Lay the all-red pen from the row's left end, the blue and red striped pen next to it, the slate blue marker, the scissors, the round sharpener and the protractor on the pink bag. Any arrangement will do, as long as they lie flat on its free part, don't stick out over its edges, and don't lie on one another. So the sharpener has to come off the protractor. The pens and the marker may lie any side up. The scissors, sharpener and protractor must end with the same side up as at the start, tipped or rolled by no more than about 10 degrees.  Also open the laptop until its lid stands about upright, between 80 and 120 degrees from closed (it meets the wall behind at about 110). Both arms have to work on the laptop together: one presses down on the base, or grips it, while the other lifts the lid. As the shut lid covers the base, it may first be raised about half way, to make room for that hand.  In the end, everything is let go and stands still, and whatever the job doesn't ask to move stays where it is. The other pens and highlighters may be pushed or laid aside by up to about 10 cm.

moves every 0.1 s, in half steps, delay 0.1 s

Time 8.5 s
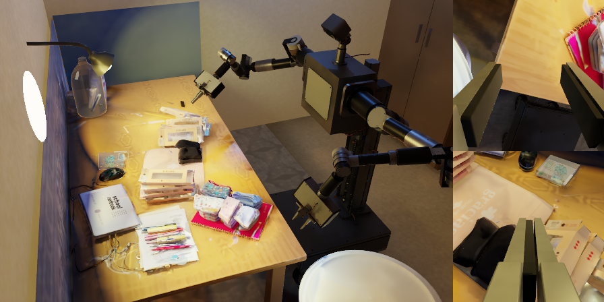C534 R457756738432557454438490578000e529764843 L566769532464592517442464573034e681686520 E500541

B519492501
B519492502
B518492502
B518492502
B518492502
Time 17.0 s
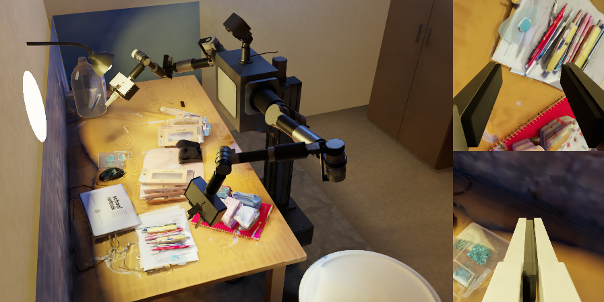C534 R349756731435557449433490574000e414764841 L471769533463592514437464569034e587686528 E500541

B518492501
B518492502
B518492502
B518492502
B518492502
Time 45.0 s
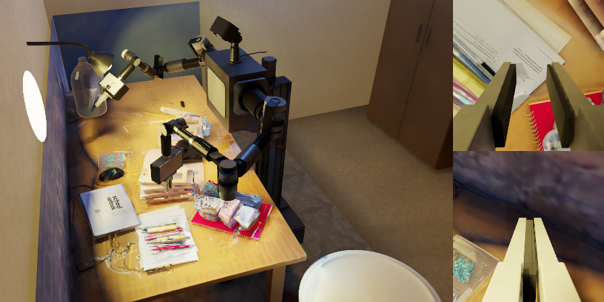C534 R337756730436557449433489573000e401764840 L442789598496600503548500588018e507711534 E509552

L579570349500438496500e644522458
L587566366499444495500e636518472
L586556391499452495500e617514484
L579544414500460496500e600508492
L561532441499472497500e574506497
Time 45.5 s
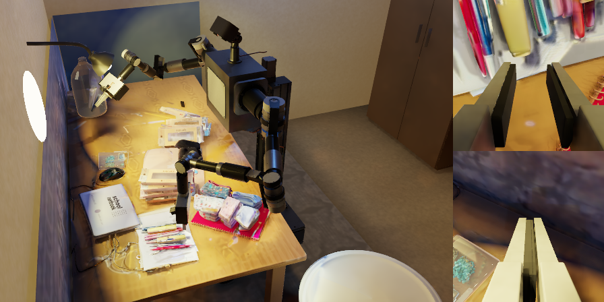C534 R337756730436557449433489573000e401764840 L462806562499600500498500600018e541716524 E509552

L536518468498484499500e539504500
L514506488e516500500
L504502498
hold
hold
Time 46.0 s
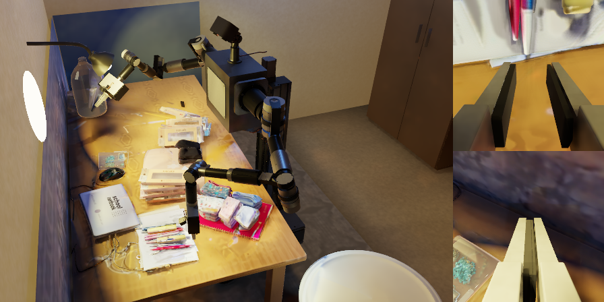C534 R337756729436557449432489573000e401764840 L470809556500600500487500599018e551717524 E509552

hold
L501512498501502498500
L502524497
L502528497
L502528497500502500500
L503518499
L503518499
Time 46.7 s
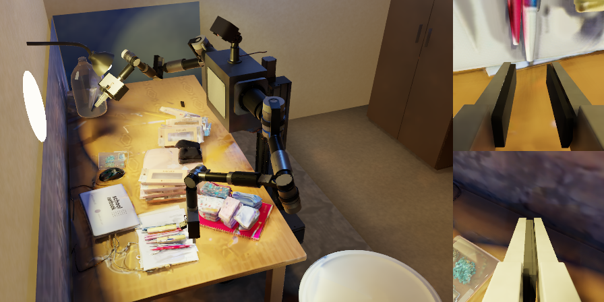C534 R337756729436557449432489573000e401764840 L470815555500600500488500599018e551718524 E509552

L500526500e499522502
L502522501e501524503
L502516504
L502512501
L498506499
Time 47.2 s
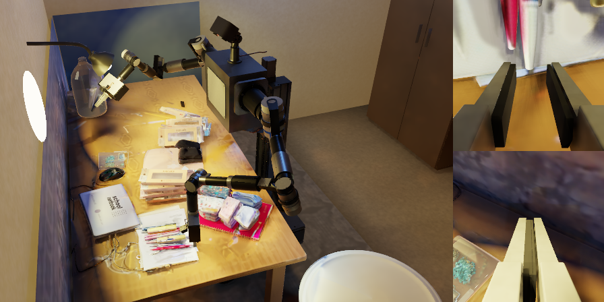C534 R337756729436557449432489573000e401764840 L470820555500600500488500599018e551722524 E509552

L494500499
L496502500
L497504501
L500504500500500500483e502514501
L500502500500500500482e503512502
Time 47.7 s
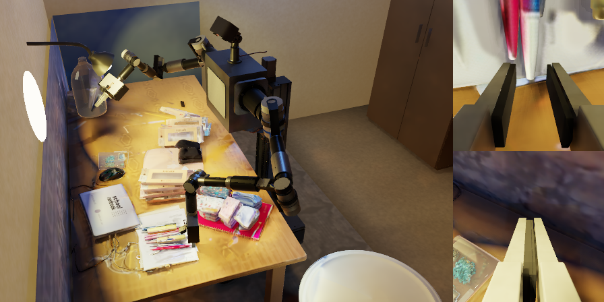C534 R337756729436557449432489573000e401764840 L469821555500600500488500599006e550722524 E509552

L502502501501502498494
L502500501501502498494
L500500500500500500494
L500488500
L500476500
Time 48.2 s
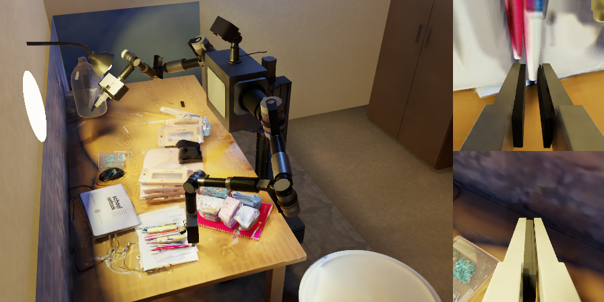C534 R337756729436557449432489573000e401764840 L469820555500600500489500599006e550723524 E509552

L500448500
L497420501
L496404500
L497396498e510488499
L492400509e498492499
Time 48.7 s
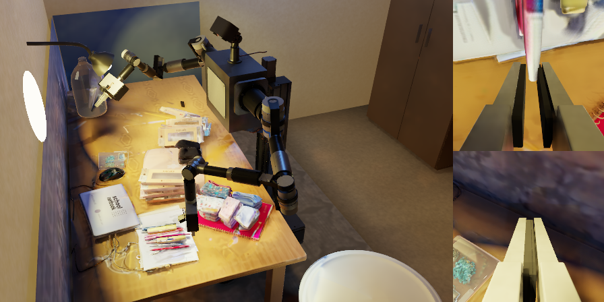C534 R337756729436557449432489573000e401764840 L469802555501600500489500599006e551719524 E509552

L488408523
L484418537
L479426546
L488458528
L496488507
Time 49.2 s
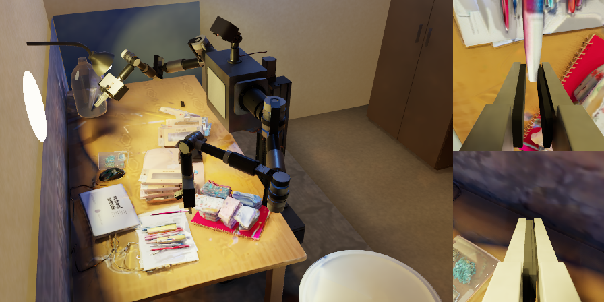C534 R337756729436557449432489573000e401764840 L466780562500600500489500599006e545715524 E509552

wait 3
L494500506500504500494e493500500
L475500518502512501494e471498501
L454500533502524501494e444496504
L434498551502536501494e415494509
L419498572502546501494e391490518
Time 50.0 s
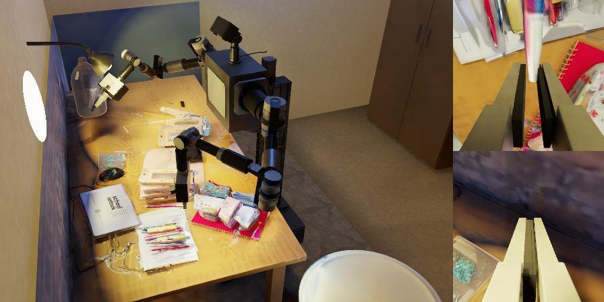C534 R337756729436557449432489573000e400764840 L460780568500600501502499600006e536714525 E509552

L408498594502554501494e371488532
L402496612502560501494e360486546
L404498629500566500494e353484561
L409498643500568500494e353482577
L420500652500568500494e364480590
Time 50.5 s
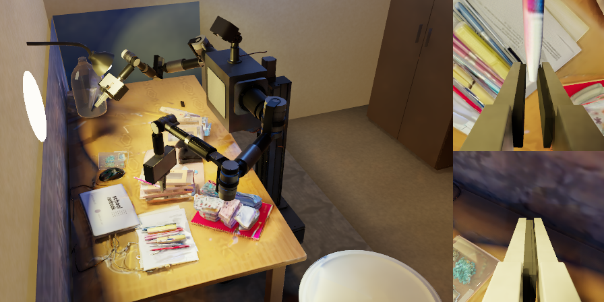C534 R337756729436557449432489573000e400764840 L435779597500600502555498583006e502711537 E509552

L431502657499568502494e373482601
L446502659499564502494e388482608
L461502654499560502494e402484612
L473504642497556501494e419486608
L484506631497548501494e434488602
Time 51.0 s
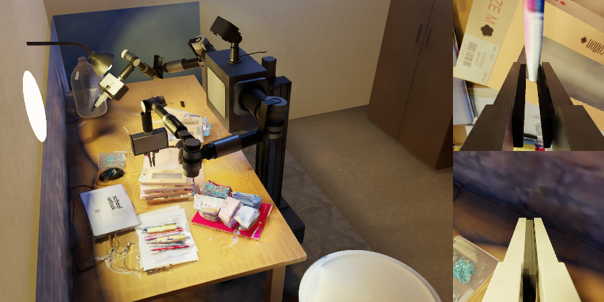C534 R337756730436557449432489573000e401764840 L419780638500600502593499536006e471706563 E509552

L493506605497538501494e451490585
L497504578497530501494e469494563
L498502546500518500494e483496536
L501502517e495498513
hold
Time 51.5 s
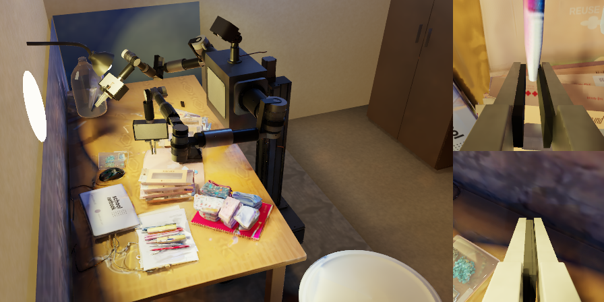C534 R337756730436557449433489573000e401764840 L418781660500600501600500508006e460705582 E509552

hold
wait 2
L494550499500498500495e496526502
L487662499e495588509
L501740498e499632513
L521698501e504610512
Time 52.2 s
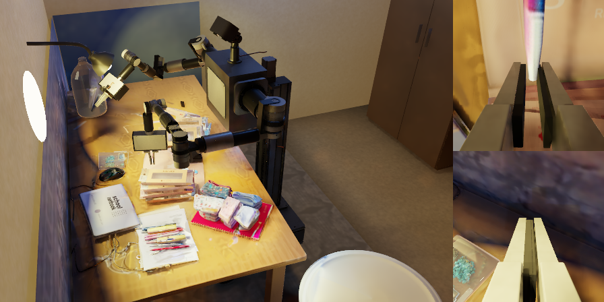C534 R337756730436557449433489573000e401764840 L415802660499600501600501510006e460713583 E509552

L522588499e503550507
L507518500
hold
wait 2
L498500499499502502514
L498500499499502502512
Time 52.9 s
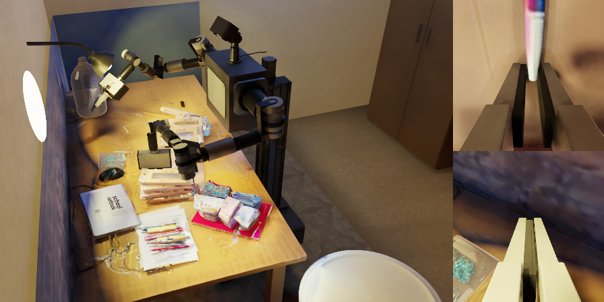C534 R337756730436557449433489573000e401764840 L418821660500600501600500509011e460726584 E509552

L500484500
L499470502
L497444501
L498424499
L497408501
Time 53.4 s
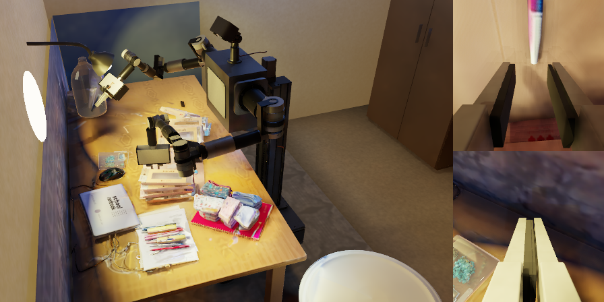C534 R337756730436557449433489573000e401764840 L418813660500600500600500508018e460721583 E509552

L497398501
L495394501
L495394501
L500394488
L503396479
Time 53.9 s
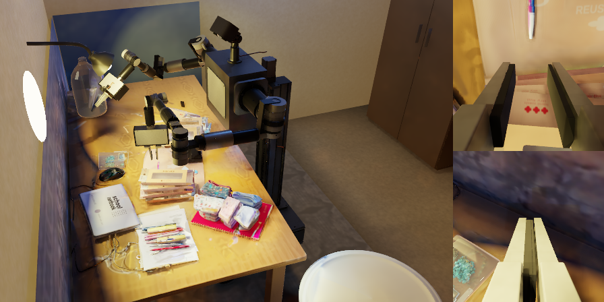C534 R337756730436557449433489573000e401764840 L418786660500600500600500509018e460707581 E509552

L507400465
L512406453
L506446471
L499486495
hold
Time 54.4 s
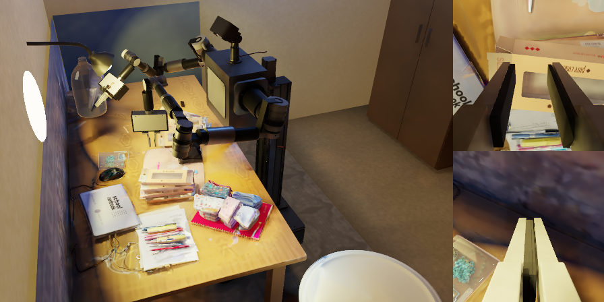C534 R337756730436557449433489573000e401764840 L420764651499600500600501509018e465696574 E509552

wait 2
L497504489500498500500e503502495
L493510465500488500500e513506475
L491520434501474503500e527512451
L492530404501462503500e543520428
L497540377501452503500e558526414
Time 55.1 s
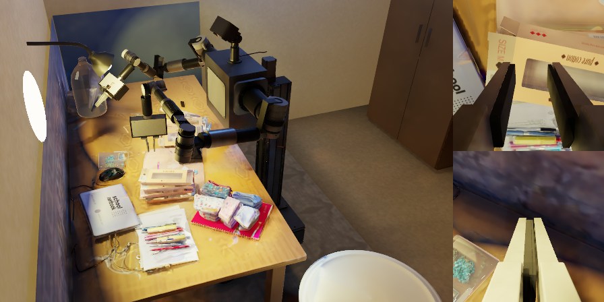C534 R337756730436557449433489573000e401764840 L418767642498600500597501522018e469697567 E509552

L508552354502444504500e578532400
L524560339503440502500e596536394
L539568333503436499500e609538400
L559572330501432498500e623538408
L578574334501430498500e636538416
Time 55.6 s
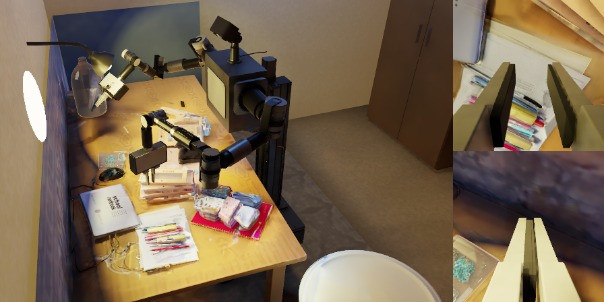C534 R337756730436557449433489573000e401764840 L424783601496600501570502571018e493706542 E509552

L594576346501432498500e644534427
L607574364502434497500e646530443
L611566380502438497500e641526458
L611558401500446496500e631522471
L602548423500452496500e614516484
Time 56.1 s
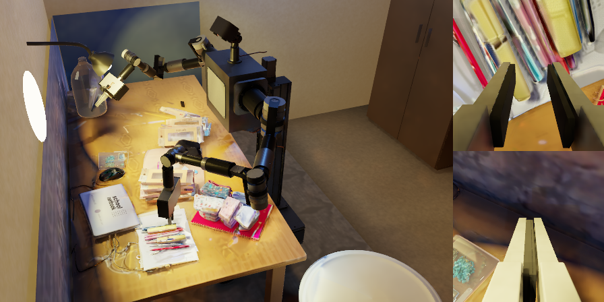C534 R337756730436557449433489573000e401764840 L449801565498600500516500599018e529714526 E509552

L585538444501462498500e596510492
L568528461501472498500e572506496
L540516480499484497500e540504499
L514506492e514502499
hold
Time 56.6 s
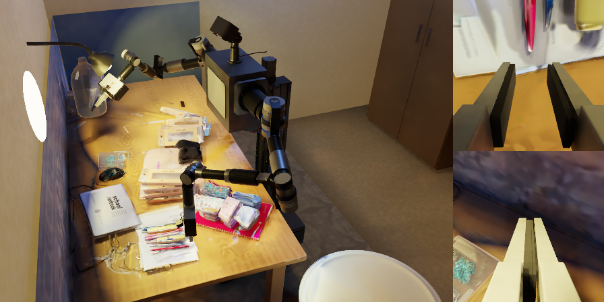C534 R337756730436557449432489573000e401764840 L467809553500600500488500599018e549717524 E509552

hold
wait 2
L492508498
L485518498501498503500
L487520499
L496522500
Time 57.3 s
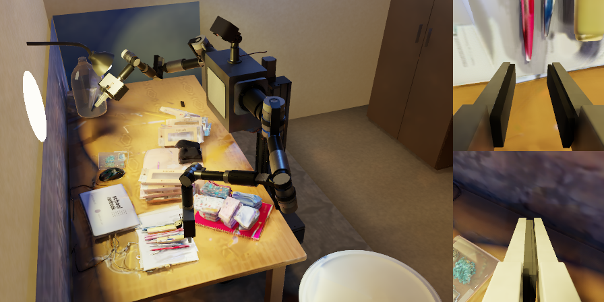C534 R337756729436557449432489573000e400764840 L465811553499600500488500599018e548717524 E509552

L500526500
L500528500
L500528500
L502522501e499522502
L502518501e501522503
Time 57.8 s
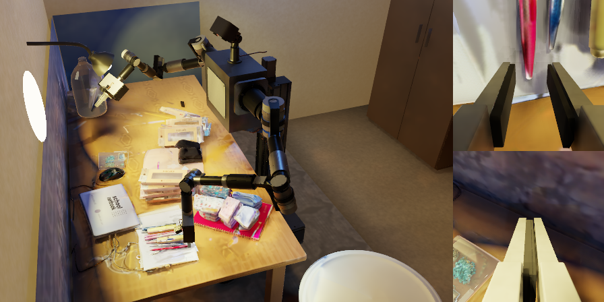C534 R337756729436557449432489573000e400764840 L465818553499600500488500599018e547719524 E509552

L499514502
L502508501500500500482
L500502500500500500482
hold
hold
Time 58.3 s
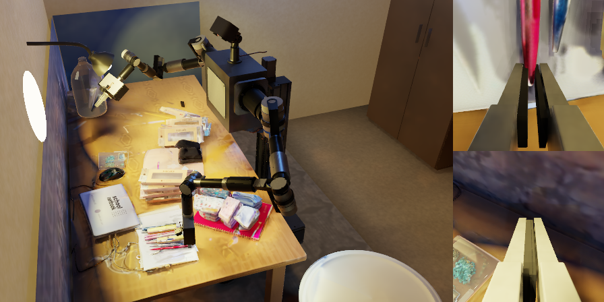C534 R337756729436557449432489573000e401764840 L465821553499600500488500599003e547722524 E509552

hold
L500488500
L500476500
L500446500
L500420500
L496404500
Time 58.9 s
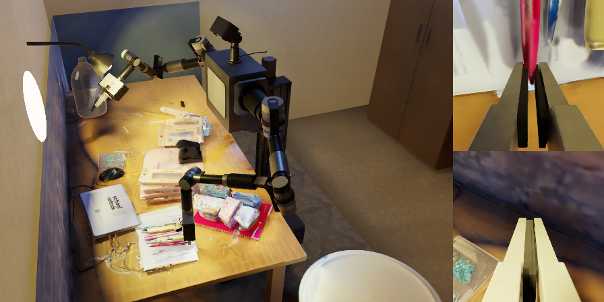C534 R337756729436557449432489573000e401764840 L465813553500600500487500599003e548720524 E509552

L494396499
L492398509e496490500
L489406522e486494501
L482418538
L481428547
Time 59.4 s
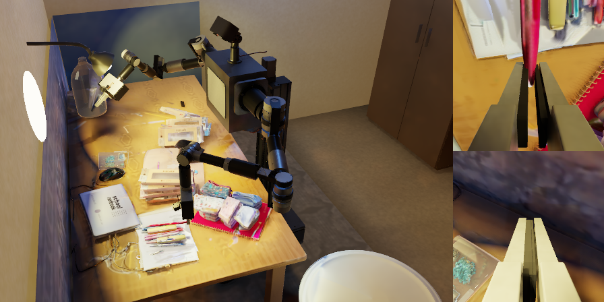C534 R337756729436557449432489573000e401764840 L465787555500600500487500599003e548715524 E509552

L488460528
L494490506
hold
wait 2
L492500505500502500497e490498501
L476500516500512500497e468496502
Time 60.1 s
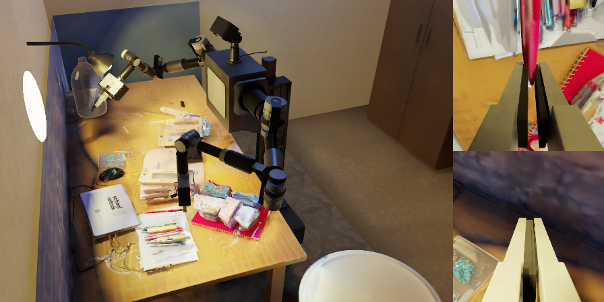C534 R337756730436557449432489573000e401764840 L462780561499600500488500599003e541713524 E509552

L453498532500526500497e439494505
L431496549501536498497e411492512
L414496569501546498497e389490522
L402498588502554501497e374488534
L396498610502562501497e362486550
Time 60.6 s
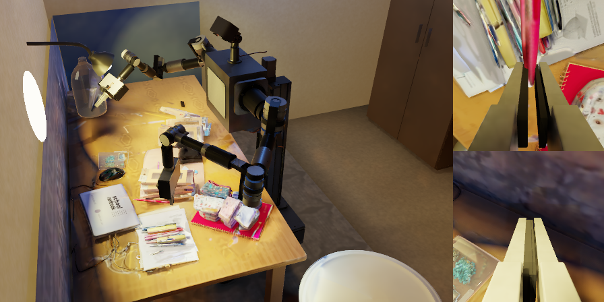C534 R337756729436557449432489573000e400764840 L446779573500600501520499598003e522711529 E509552

L398498626500566500497e355486566
L402498642499568502497e357486582
L410500656499568502497e359484597
L424502664498568499497e371486609
L438504664498566499497e386488616
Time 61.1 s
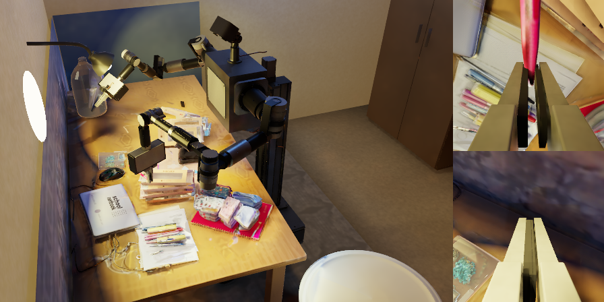C534 R337756729436557449432489573000e401764840 L418779614500600501579499562003e483707551 E509552

L454504661499562502497e405490615
L468506654499556502497e420490613
L479506635498548499497e437492604
L488504612498540499497e454496589
L496504584500530500498e471498564
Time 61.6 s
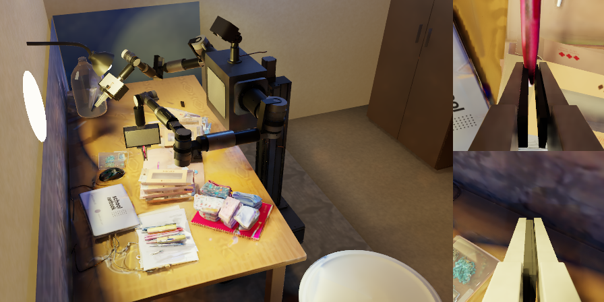C534 R337756730436557449432489573000e401764840 L410780650500600500598500520003e463705576 E509552

L501504549500516500498e485498537
L500502516e495498513
hold
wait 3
L493550500e497526501
L487660499e495588509
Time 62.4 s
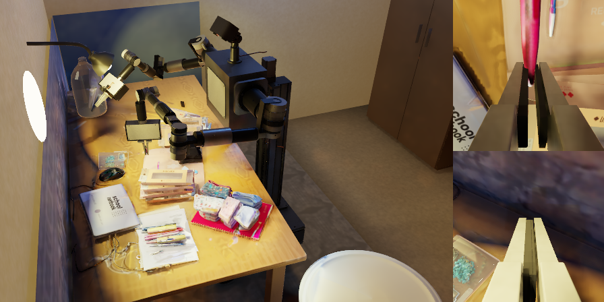C534 R337756730436557449433489573000e401764840 L408784659500600501600500509003e459709586 E509552

L503740499e499632513
L522704499e504610512
L522592499e504550505
L506516501
hold
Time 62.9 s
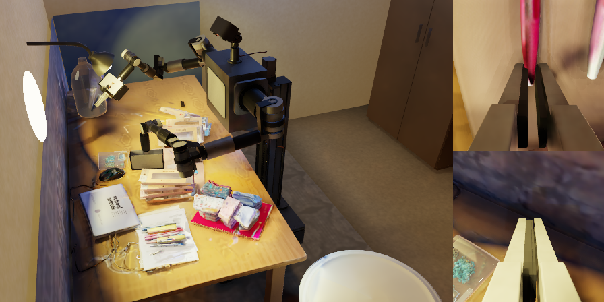C534 R337756730436557449433489573000e401764840 L410821659501600501600499509003e459726587 E509552

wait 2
L500502500500500500514
L500502500499502502512
L501486498
L500470500
L497444501
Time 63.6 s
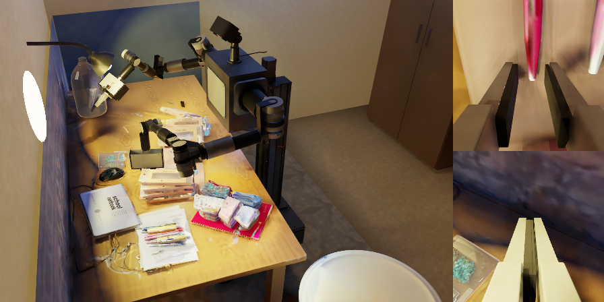C534 R337756730436557449433489573000e401764840 L409819659500600500600500508015e459725587 E509552

L498426499
L497408501502500501511
L497400501502500501511
L496396502
L497394501
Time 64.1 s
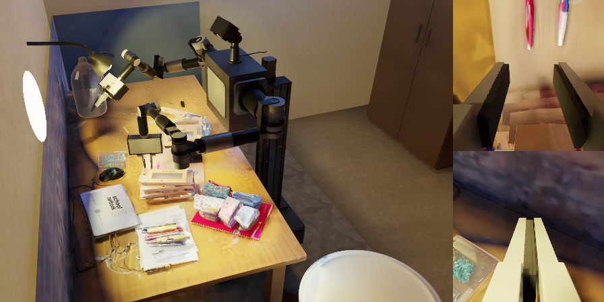C534 R337756730436557449433489573000e401764840 L410797659500600501600500508025e459713585 E509552

L500394488
L503396479
L508402463
L510406452
L504446470
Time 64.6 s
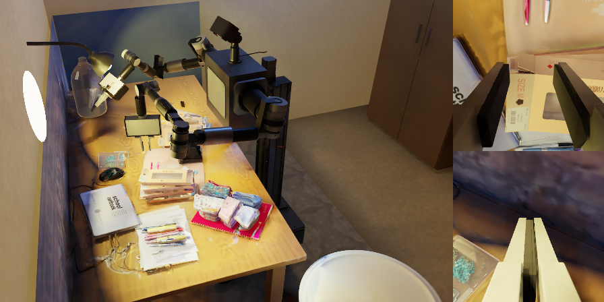C534 R337756730436557449433489573000e401764840 L411770653500600500600500508025e461699580 E509552

L499488495
hold
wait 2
L498502492500496500500e502500497
L492508474500484500500e508504484
L486518450502472501500e516510470
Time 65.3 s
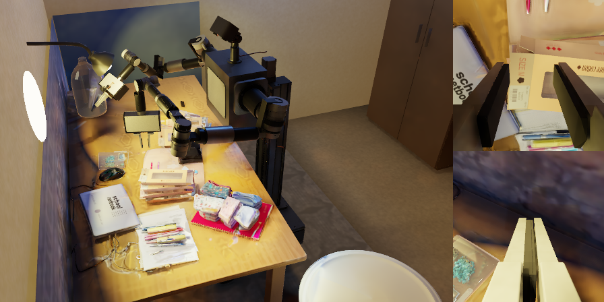C534 R337756730436557449433489573000e401764840 L412765649499600500599500511026e464696576 E509552

L481526423502458501500e525514450
L481534400502446501500e534518439
L485542381502438501500e545522429
L491548367503430499500e555524423
L500556351503424499500e564526420
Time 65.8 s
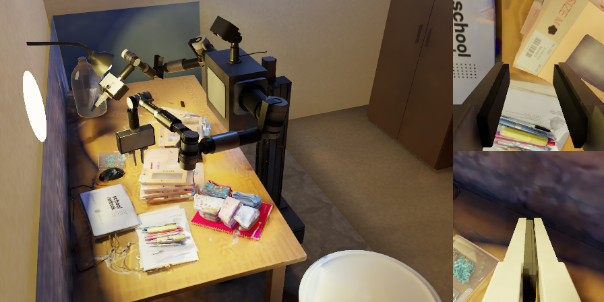C534 R337756730436557449433489573000e401764840 L407774624498600502582501557026e473701562 E509552

L512562344503422499500e573530420
L525568338501420498500e582530421
L540570340501420498500e585530427
L552570342502420497500e591528433
L561568350500424496500e588526443
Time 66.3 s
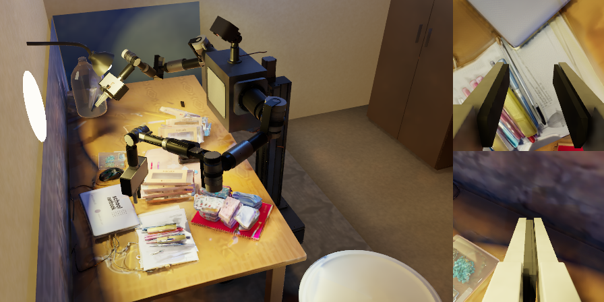C534 R337756730436557449433489573000e401764840 L413792579497600502512498599026e495709540 E509552

L567564365499430497500e587524452
L570558383499438497500e580520459
L568550401500446496500e570516469
L559542421499456497500e557512478
L544530445499468497500e541510485
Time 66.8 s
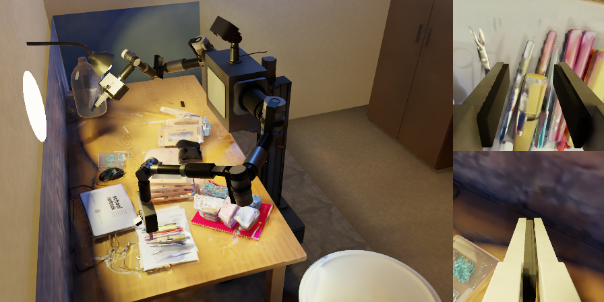C534 R337756730436557449433489573000e401764840 L428806551499600501461499592026e513713530 E509552

L527516470499482497500e523506493
L510506487498494499500e509502496
hold
hold
hold
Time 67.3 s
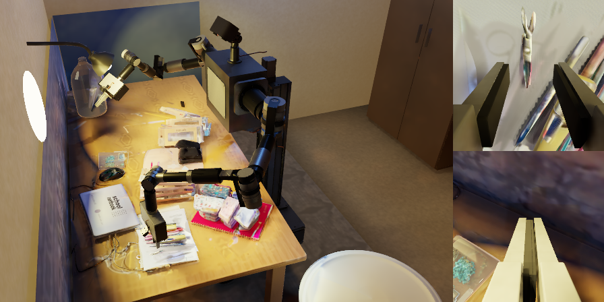C534 R337756730436557449432489573000e401764840 L434809544500600500450500586026e519715528 E509552

hold
L500522500e497510501
L500562496e493524503
L501570494500502500500e492526505
L504536498e496514502
L503508499
hold
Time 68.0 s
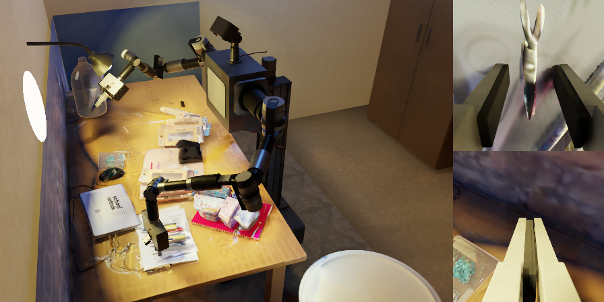C534 R337756730436557449432489573000e401764840 L435820544500600500450500587026e518719529 E509552

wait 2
L499502502
L499504502
hold
L502504501
L500504500
L500504500
L500504500
L500506500
L500504500
